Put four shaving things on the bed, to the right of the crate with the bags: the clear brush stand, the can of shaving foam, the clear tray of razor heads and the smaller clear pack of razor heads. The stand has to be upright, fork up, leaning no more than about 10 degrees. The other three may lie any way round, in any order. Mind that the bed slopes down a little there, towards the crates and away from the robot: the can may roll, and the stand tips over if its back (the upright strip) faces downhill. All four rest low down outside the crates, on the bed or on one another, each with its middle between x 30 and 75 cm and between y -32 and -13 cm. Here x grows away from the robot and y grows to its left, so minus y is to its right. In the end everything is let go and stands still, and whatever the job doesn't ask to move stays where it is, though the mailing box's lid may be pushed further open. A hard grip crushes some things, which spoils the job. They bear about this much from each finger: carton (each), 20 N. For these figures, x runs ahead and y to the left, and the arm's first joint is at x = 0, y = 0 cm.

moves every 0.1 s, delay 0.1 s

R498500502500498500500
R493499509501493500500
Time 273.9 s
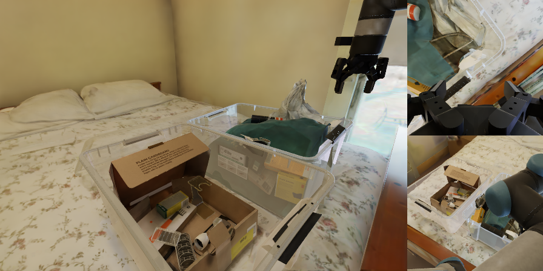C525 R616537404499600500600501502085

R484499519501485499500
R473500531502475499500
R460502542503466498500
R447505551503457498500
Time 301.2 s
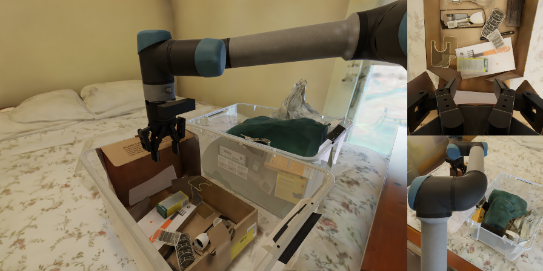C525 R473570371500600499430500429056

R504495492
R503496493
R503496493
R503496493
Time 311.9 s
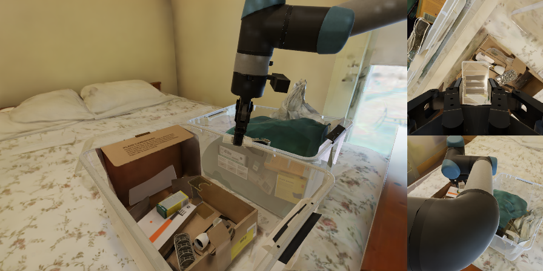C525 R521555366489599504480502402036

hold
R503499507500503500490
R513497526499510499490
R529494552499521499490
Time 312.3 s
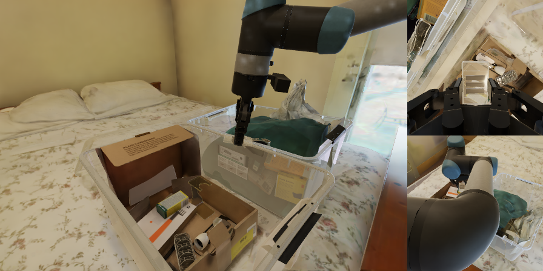C525 R522555368490599504479501402036

R552491582498534498490
R577488609498547498490
R567490591499540498490
R587489601499548498490
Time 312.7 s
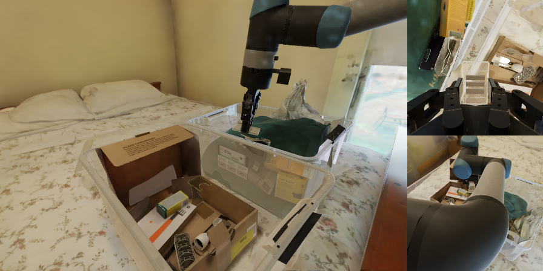C525 R534553388492600505452500412036

R609488606498556497490
R591491585499547498490
R614490588498555498490
R586493562499541498490
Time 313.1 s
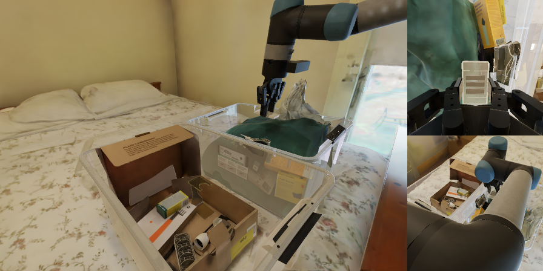C525 R557550411496600506421501439036

R608493564499551498490
R627494562499559497490
R606496548499549498490
R620497543499555498490
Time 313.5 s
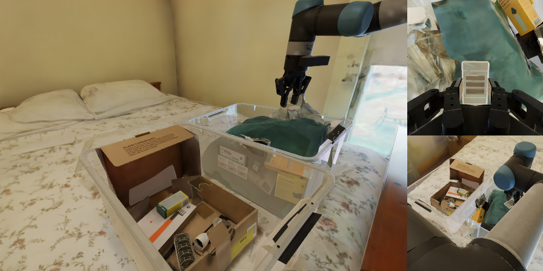C525 R580549425500600506404502472036

R624498533498557498490
R598499523499545498490
R600500516499547498490
R593501508499544498490
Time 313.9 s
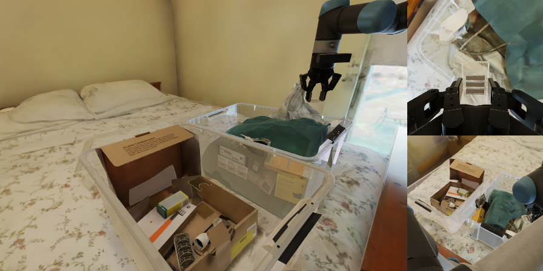C525 R610548435504600503402503520036

R585502503499541498490
R567502500499533498490
R545501499499523499490
R526501499500513499490
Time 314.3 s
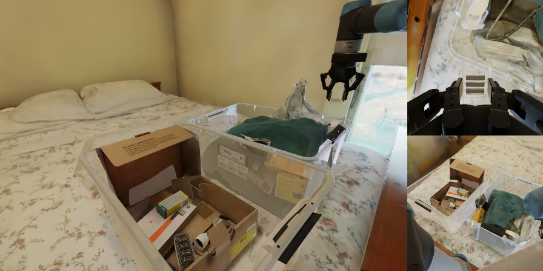C525 R628548435506600501412505547036

R514500500500507500490
R507500500500503500490
R503500500
hold
